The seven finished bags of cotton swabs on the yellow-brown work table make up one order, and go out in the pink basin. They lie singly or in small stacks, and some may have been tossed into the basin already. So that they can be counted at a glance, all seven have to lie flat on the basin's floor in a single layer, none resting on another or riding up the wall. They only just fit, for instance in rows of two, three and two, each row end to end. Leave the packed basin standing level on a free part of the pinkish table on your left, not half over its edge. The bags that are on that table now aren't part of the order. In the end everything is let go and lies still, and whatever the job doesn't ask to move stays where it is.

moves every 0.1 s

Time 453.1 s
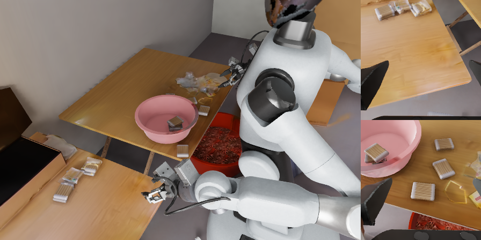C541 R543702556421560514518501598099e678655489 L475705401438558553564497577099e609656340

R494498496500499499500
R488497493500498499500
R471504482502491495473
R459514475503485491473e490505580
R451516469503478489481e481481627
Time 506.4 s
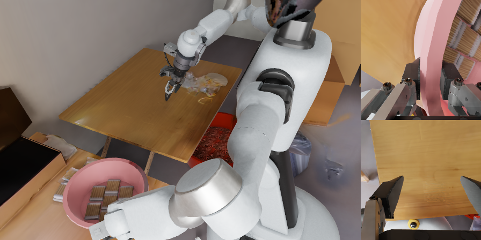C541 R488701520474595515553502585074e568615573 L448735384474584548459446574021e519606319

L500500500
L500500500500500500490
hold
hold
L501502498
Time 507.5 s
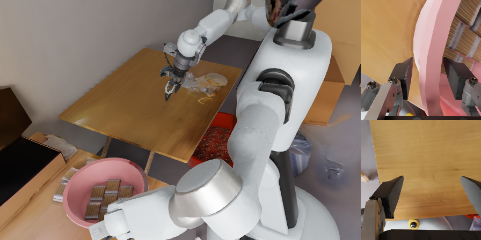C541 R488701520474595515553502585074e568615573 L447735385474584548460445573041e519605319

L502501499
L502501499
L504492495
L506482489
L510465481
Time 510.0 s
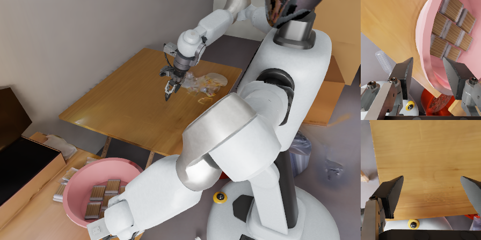C541 R488701520474595515553502585074e568615573 L453714374474584548460446574041e522578326

done
